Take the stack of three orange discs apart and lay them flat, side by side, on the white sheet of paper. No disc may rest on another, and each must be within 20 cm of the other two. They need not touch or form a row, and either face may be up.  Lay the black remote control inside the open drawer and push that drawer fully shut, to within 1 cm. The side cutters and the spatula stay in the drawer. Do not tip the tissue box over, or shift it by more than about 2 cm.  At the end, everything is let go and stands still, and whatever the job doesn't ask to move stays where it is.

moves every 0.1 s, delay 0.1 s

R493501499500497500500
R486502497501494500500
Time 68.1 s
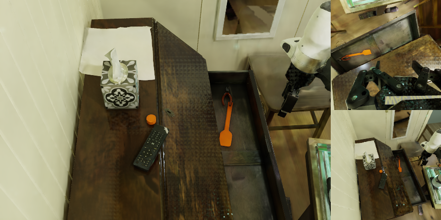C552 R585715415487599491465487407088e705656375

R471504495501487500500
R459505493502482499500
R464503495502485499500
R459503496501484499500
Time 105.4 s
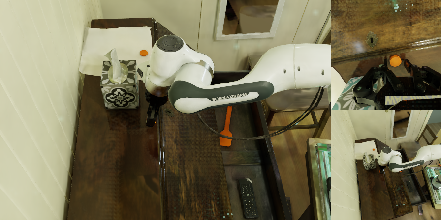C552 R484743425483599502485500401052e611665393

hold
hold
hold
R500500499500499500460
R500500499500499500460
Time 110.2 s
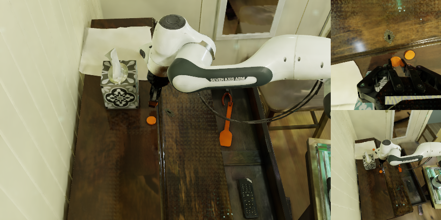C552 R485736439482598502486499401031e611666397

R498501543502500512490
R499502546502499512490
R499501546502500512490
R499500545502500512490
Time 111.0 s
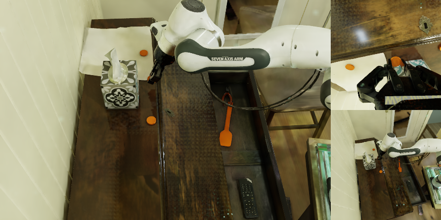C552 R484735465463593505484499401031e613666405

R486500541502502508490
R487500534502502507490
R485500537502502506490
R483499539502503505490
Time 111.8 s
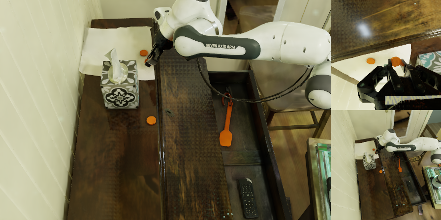C552 R480735487455589509478499402031e609674413

R485509520
R486508516501500502490
R488507514
R491504510501500502490
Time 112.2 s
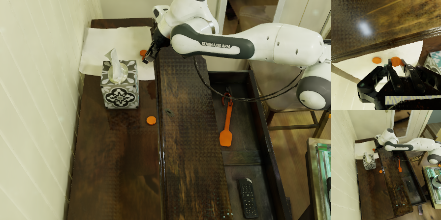C552 R478737493453588510476499403031e607679417

R492505506
R494506502
R494508501
R494509501
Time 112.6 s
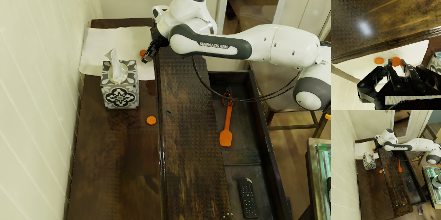C552 R477739494453588510476498403031e606682418

R494507501
R495505502
R495502502
R495501502
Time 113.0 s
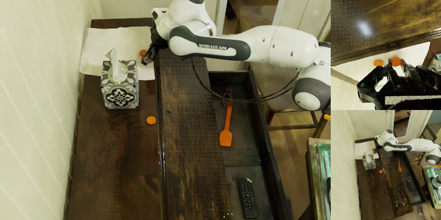C552 R477741494453588510476498403031e605682418

R495500502
R495500501
R496501501
R497501501
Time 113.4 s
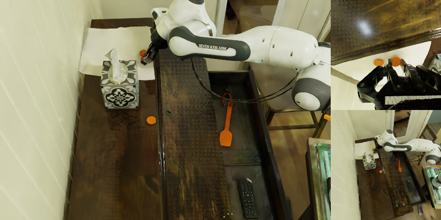C552 R476741495452587511476499403031e605682418

hold
hold
hold
hold
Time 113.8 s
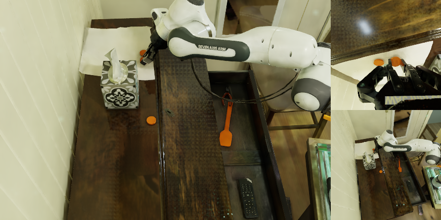C552 R476741495452587511477499403031e605683418

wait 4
R500500499500500499514
R500500499500500499514
R501499499500500499514
R501500499500500499507
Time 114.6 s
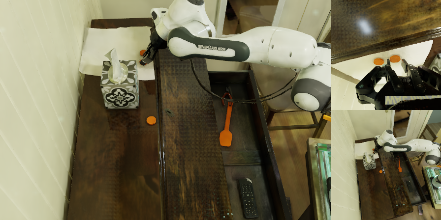C552 R475741495451587511477499403041e605683418

R504491496
R506483493
R510483479499498497500
R516485465499497496500
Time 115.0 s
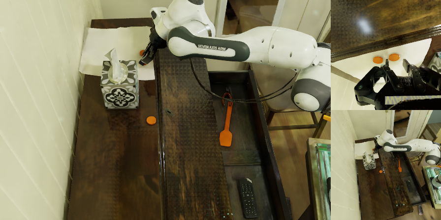C552 R474739494451587511477499403045e605682418

R519489459499497495500
R523494453499497493507
R527498450500497492507
R530501450500497492505
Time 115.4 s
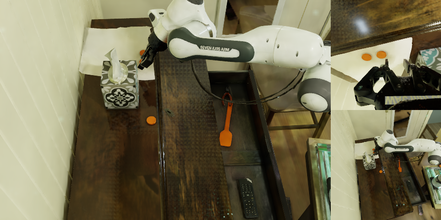C552 R474736483452587507482498402049e607677413

R531502449500498491500
R531502450500499491500
R530501450500499491500
R528501450500500490500
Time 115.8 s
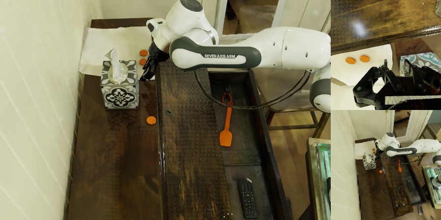C552 R477736468457590504487498401052e610671407

R527501450500501490500
R525501451500501489500
R523501452500502489500
R521501453501503489500
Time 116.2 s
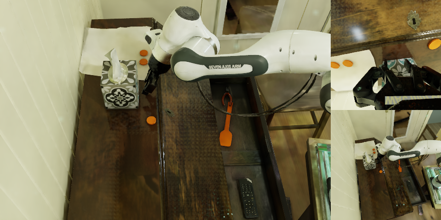C552 R479737453464593502489497401052e612667402

R520500454501503489500
R519500454501503489500
R518500457501503489500
R516499463502503490500
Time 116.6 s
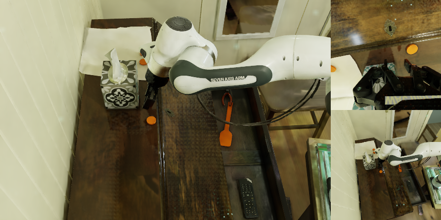C552 R480737437473596500488497401052e612665397

R514498473502503492500
R512502483502503494500
R511507491502503495500
R511510495502503496500
